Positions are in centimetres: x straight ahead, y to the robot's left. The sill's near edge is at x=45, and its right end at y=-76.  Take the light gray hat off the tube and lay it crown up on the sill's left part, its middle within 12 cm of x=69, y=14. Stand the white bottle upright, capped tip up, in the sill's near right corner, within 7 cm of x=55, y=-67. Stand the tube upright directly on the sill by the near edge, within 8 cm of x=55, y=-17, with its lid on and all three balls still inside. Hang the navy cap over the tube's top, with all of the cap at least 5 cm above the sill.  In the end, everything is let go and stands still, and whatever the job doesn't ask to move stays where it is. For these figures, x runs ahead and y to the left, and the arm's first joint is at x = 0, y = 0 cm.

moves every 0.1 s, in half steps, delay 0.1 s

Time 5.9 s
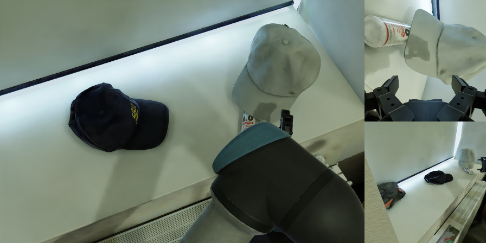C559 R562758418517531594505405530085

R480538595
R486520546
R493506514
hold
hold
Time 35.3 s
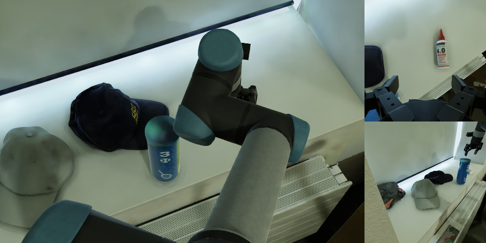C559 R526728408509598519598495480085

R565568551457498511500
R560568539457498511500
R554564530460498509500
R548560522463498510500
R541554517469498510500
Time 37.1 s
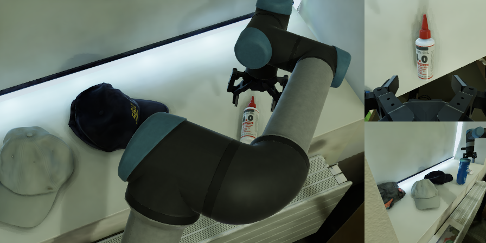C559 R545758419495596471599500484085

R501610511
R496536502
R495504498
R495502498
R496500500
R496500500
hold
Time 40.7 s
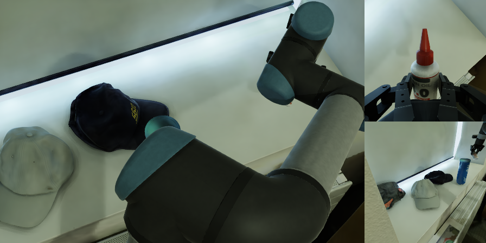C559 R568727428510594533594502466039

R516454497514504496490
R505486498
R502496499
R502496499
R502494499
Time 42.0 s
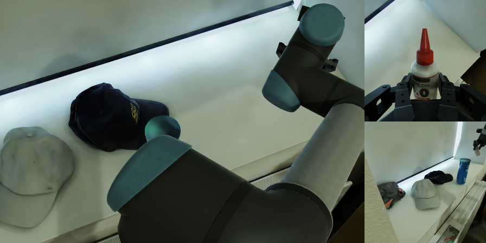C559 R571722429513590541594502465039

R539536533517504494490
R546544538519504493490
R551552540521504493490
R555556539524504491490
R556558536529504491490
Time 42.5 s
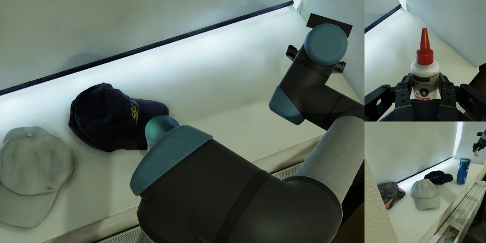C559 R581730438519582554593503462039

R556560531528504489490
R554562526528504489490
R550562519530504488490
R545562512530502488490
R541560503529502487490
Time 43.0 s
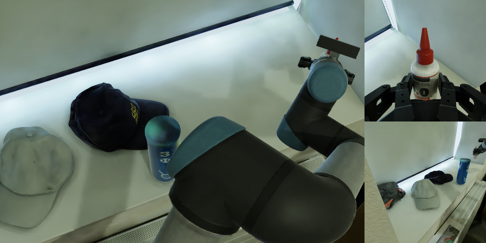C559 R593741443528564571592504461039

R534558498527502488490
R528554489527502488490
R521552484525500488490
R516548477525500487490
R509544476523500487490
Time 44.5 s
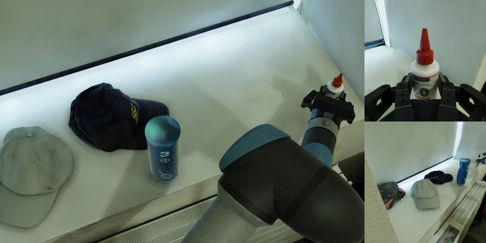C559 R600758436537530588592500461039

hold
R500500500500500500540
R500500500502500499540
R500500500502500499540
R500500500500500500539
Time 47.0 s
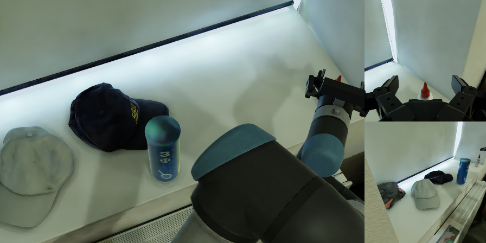C559 R594724424537531588592500461085

R478514530488494503500
R468518541486490502500
R458522552484488503500
R450524558479486503500
R439528563476484505500
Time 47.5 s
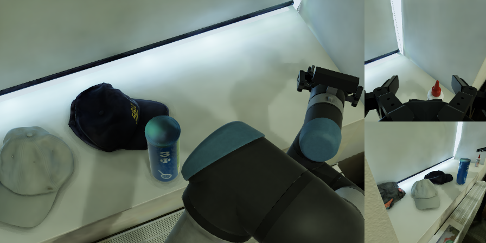C559 R588729432530541586595499468085

R428532564473480504500
R416532567470478503500
R407532565469476503500
R394532562466474502500
R384532555466472502500
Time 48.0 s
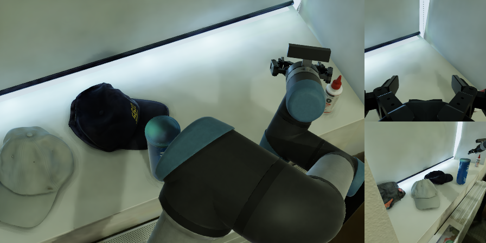C559 R569737445514562577599496485085

R373528549465470501500
R367526541463468501500
R358520532463464501500
R353516521462464500500
R350512509462462500500
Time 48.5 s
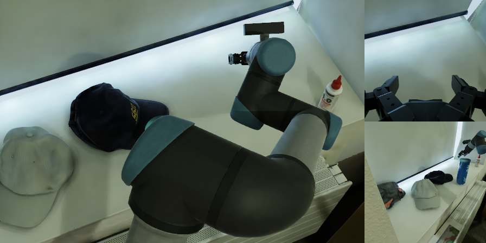C559 R540744453496582557599497512085

R348508499462462500500
R347502487463460501500
R348494475465460501500
R352488465465460501500
R357484458467462500500
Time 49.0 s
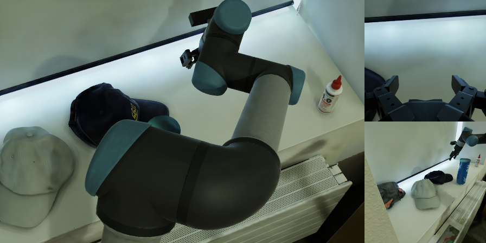C559 R507745449482594527591506540085

R366480452467462500500
R374476446470464501500
R384472443471464500500
R391472440474468501500
R403470441476470500500
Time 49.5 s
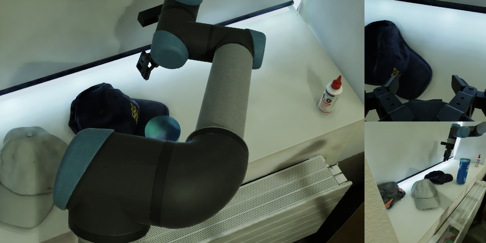C559 R480741436478597498577519561085

R414470442478472501500
R428470449482476499500
R440472455485478500500
R452476463487484501500
R463482473491488500500
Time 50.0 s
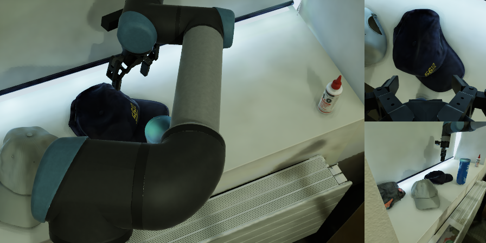C559 R465735425479596479565530570085

R477488484496492500500
R487492495
R494494501
R496496502
R496496502
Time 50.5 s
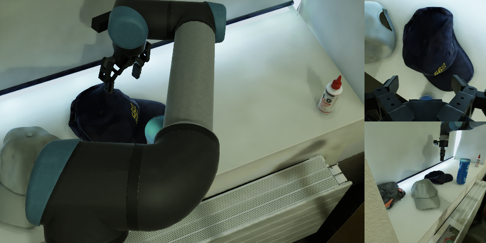C559 R462734423480595476563531571085

R496498502
hold
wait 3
R494516507503504501500
R483556525506510504500
R466610546510516508500
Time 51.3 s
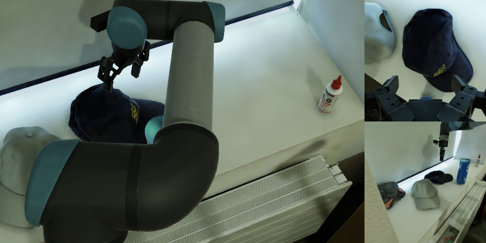C559 R460739426478595480565530570085

R453650557513520514500
R451660551514522516500
R455642536511520515500
R469600519507514510500
R483552506501506506500
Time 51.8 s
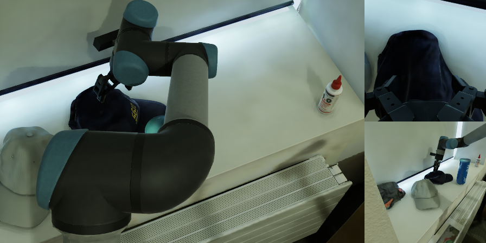C559 R451765435467594493571530564085

R495518498
R498508496
R500506496
R501506497
R501504497
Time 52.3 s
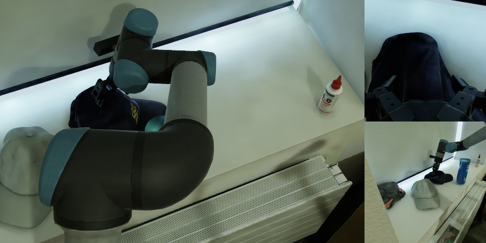C559 R451767435466594492571531563085

hold
hold
hold
hold
R500500500500500500460
R500500500500500500460
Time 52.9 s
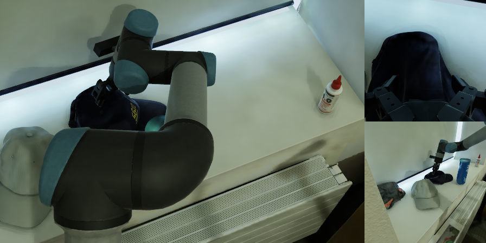C559 R451768435466594492571531563084

R500500500500500500460
R500500500500500500460
R502500499500500500460
R502500499500500500460
R502472504501502502460
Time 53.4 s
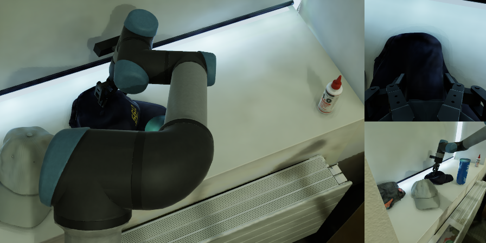C559 R451768435466594492571531563060

R506398508502504508490
R509302511502506514490
R514222502503508521490
R510300498502506514490
R509300485505508515490
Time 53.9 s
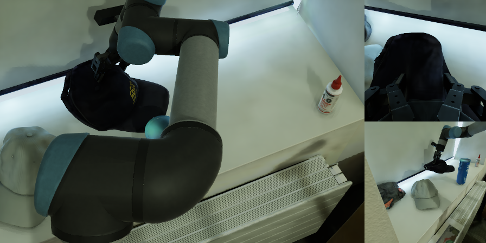C559 R452728435456589494570539560060

R506314475504506514490
R506306471504506514490
R503402483503502507490
R501470497
R501490502
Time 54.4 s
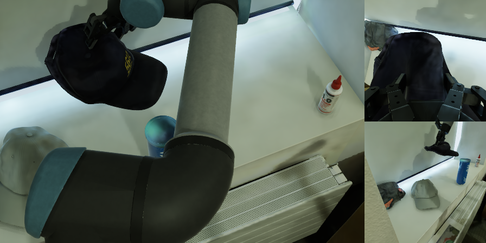C559 R453703431449586497569542559060

R501492502
R501494502
R501494502
R500496500
R500496500
hold
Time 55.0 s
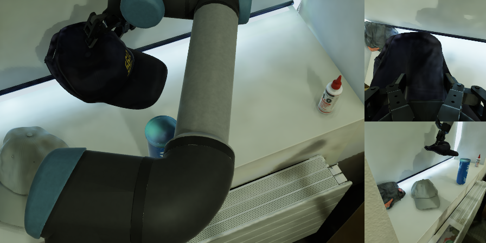C559 R453703431449586497569542559060

hold
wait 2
R520496486498502501490
R569490453498502505490
R623486404498504514490
R654486361500506520490
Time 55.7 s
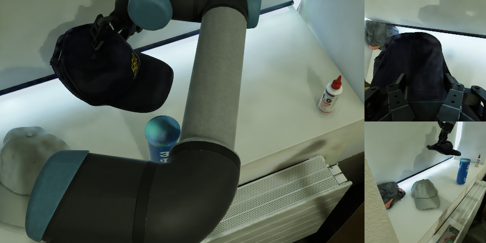C559 R463701424447585497568545558060

R646490339504510522490
R613496349505510520490
R569502391504508514490
R529504449501504506490
R507504486
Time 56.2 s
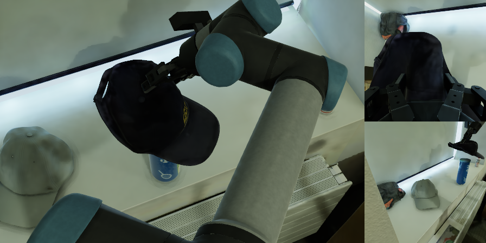C559 R486700396436577503565552555061

hold
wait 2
R501534502500502509490
R504600505500510529490
R506654504504518547490
R505640498505520544490
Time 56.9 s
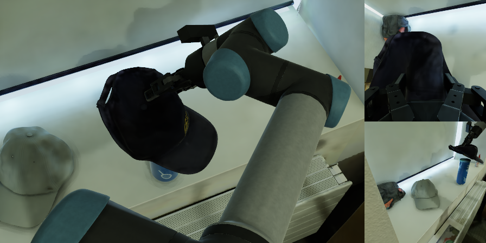C559 R487714397426567507560561552061

R503576497504512522490
R501524497501504506490
hold
hold
hold
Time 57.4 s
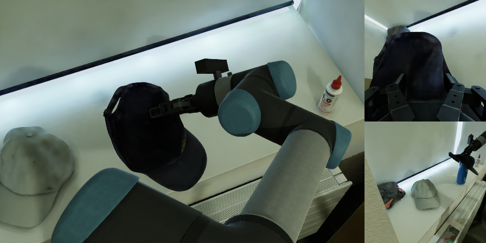C559 R487723397420559512556566550061

R500502500498500501524
R500502500498500501524
R500502500500500500524
R500500500500500500519
R500500500500500500507
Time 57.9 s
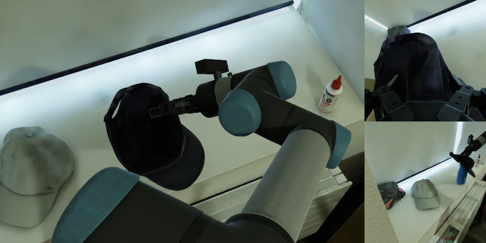C559 R487724397420559512556566550085

hold
hold
hold
R522486499
R566454494
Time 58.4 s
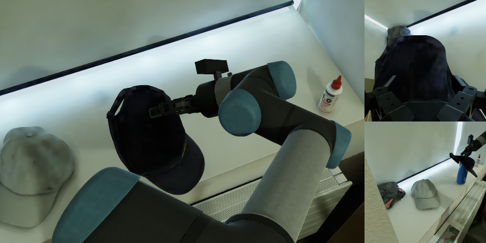C559 R488723396420559512556567549085

R606424487
R598424484
R554456488
R516484497
R503496501
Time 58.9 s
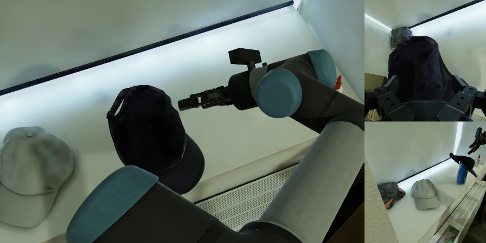C559 R503712394420559512556567549085

R503496501
hold
hold
hold
hold
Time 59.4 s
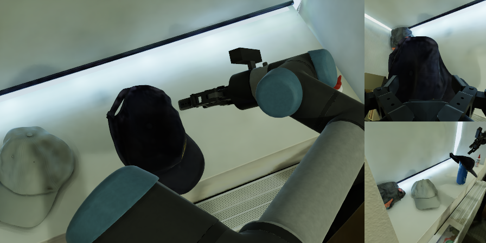C559 R503712394420559512556567550085

hold
hold
hold
hold
hold
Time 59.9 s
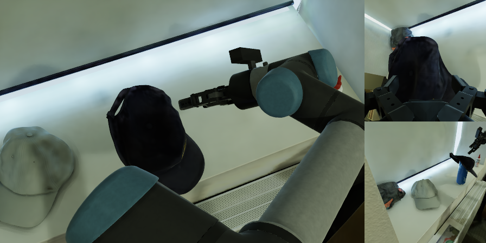C559 R503712394420559512556566550085

hold
hold
hold
hold
hold
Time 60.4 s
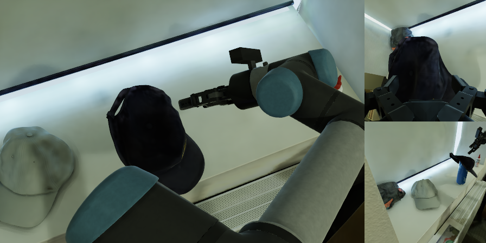C559 R503712394420559512556566550085

done
